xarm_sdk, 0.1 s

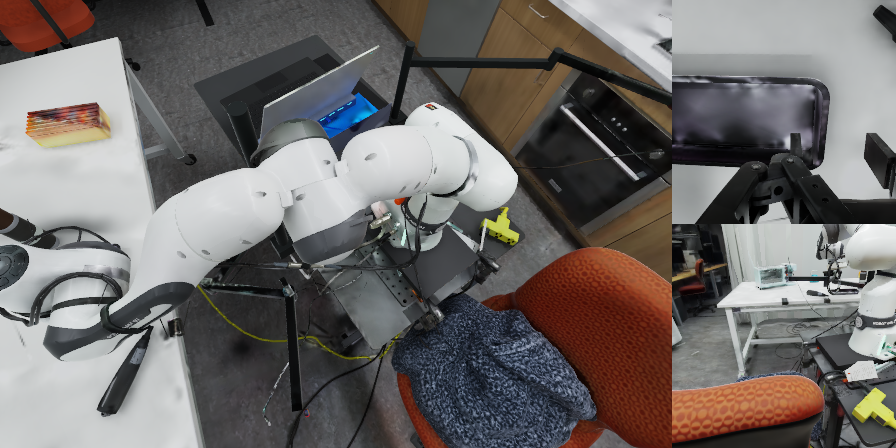R 801 -229 98, 21 -13 -97, 25 97 -8, 51. Camera 425 199 847, -26 -37 -89, -82 57 0
arm.set_servo_cartesian([800.7, -229.2, 97.5, -175.4, 13.9, 166.6])
arm.set_gripper_position(490)

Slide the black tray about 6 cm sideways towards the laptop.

arm.set_servo_cartesian([813.0, -232.7, 48.8, -175.6, 14.6, 166.8])
arm.set_gripper_position(496)
